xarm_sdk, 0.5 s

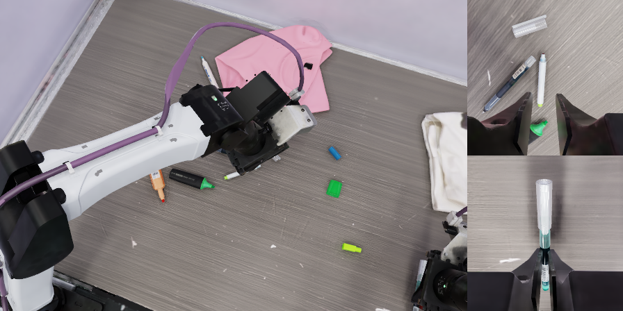R 248 -340 31, 18 1 -98, 2 -100 -1, 9. L 381 37 74, 26 -31 -92, -71 -70 3, 26. Camera 148 -16 740, 32 12 -94, 34 -94 -1
right.set_servo_cartesian([247.6, -339.7, 30.9, -179.3, -10.5, 0.8])
right.set_gripper_position(82)
left.set_servo_cartesian([380.6, 36.6, 73.7, 177.8, -23.7, -44.7])
left.set_gripper_position(247)

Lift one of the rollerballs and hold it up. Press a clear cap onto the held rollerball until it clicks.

right.set_servo_cartesian([246.6, -343.4, 17.6, -180.1, -9.8, 0.4])
right.set_gripper_position(0)
left.set_servo_cartesian([369.1, 47.4, 62.6, 180.6, -20.3, -49.7])
left.set_gripper_position(243)
